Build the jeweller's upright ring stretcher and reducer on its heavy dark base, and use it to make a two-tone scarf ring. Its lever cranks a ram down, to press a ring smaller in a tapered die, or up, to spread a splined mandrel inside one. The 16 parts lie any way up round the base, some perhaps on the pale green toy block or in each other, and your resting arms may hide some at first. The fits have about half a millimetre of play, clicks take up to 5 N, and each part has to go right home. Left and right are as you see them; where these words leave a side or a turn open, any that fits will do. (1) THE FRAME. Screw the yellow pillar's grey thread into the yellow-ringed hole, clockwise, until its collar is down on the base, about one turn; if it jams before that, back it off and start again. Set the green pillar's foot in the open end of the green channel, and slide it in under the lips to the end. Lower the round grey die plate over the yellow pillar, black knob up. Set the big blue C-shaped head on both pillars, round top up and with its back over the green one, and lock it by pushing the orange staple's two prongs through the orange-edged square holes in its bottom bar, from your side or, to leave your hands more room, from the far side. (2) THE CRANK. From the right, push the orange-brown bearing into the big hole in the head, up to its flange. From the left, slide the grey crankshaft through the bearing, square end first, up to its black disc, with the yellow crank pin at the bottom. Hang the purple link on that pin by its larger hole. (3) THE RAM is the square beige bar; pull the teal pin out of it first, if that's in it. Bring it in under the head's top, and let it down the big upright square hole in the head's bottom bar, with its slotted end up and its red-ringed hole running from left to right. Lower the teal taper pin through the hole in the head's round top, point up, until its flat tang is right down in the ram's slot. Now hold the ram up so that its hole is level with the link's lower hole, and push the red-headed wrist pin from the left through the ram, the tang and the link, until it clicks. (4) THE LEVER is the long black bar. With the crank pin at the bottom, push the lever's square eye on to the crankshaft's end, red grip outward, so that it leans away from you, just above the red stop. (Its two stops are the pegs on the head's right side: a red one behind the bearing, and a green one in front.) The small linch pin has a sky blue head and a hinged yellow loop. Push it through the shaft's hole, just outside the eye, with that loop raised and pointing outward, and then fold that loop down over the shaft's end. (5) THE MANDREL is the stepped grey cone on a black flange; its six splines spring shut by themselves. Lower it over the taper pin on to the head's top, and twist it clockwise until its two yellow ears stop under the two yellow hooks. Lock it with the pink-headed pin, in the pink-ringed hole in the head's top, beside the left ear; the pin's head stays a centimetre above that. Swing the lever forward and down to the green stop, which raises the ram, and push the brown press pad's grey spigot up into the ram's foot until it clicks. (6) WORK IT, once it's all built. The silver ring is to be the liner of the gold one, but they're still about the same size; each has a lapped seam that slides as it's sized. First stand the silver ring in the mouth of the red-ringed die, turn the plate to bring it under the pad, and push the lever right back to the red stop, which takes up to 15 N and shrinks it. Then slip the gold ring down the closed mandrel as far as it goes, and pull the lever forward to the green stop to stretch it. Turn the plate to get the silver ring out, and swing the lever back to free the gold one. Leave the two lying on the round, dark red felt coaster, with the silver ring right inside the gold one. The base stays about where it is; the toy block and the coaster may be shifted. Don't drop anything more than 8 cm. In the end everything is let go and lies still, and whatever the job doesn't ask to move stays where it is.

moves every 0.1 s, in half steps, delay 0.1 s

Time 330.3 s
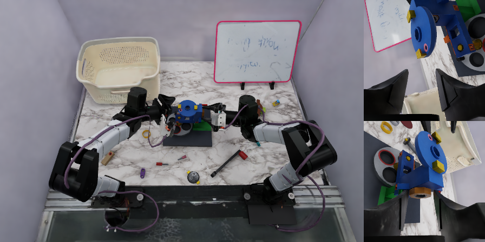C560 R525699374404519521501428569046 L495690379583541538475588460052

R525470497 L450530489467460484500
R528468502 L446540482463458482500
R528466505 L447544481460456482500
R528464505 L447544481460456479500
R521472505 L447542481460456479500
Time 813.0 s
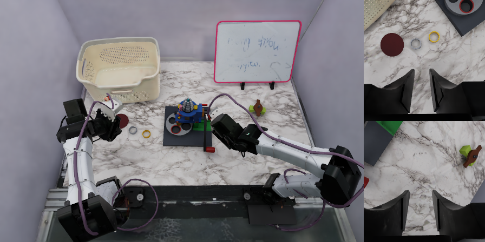C560 R558706354502576566574455550042 L442690352544567559580500440029

R544522535514536537500
R546520536515536538500
R547518535517536537500
R547516535518536536500
R549512534520534535500
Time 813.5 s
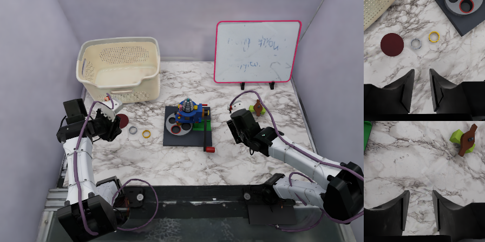C560 R570708359504570572592469525042 L442690352544567559580500440029

R551510533523534535500
R555508529526534533500
R556508526528534532500
R557506528529532531500
R560504528531532529500
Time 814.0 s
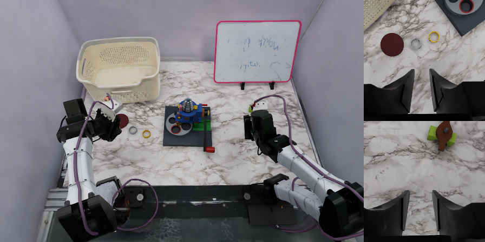C560 R583709363511560579599485498042 L442690352544567559580500440029

R554514545529526526500
R545520556527520520500
R528520559522512516500
R512524558515504511500
R502516555513498508500
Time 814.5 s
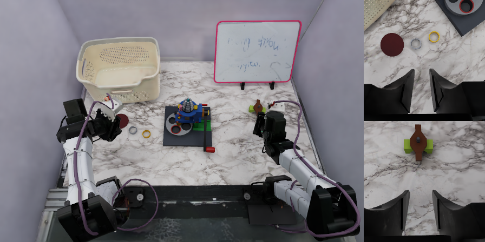C560 R593713369518554582598496481042 L442690352544567559580500440029

R502510550513498505500
R501504539512498503500
R500502534511498502500
R501500532510498500500
R505504531507498500500
